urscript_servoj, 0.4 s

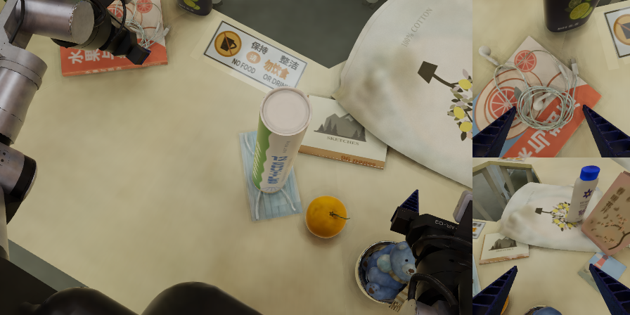R joints -11 -8 -6 -137 -14 88 -94, 437 -226 208, 79 11 -61, 15 -99 2, 103. L joints -34 44 -1 -55 53 63 117, 503 426 35, 45 -11 -89, -23 -97 1, 96. Camera 145 -8 1110, 22 12 -97, 48 -88 0
servoj([-0.1883, -0.1369, -0.1132, -2.3955, -0.2363, 1.5315, -1.6351]) # right
rq_move(0) # right
servoj([-0.5961, 0.7615, -0.0185, -0.9655, 0.9168, 1.0925, 2.0333]) # left
rq_move(17) # left

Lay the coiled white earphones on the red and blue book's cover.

servoj([-0.5376, 0.8005, -0.0101, -1.2345, 0.8831, 1.2261, 1.8533]) # left
rq_move(15) # left
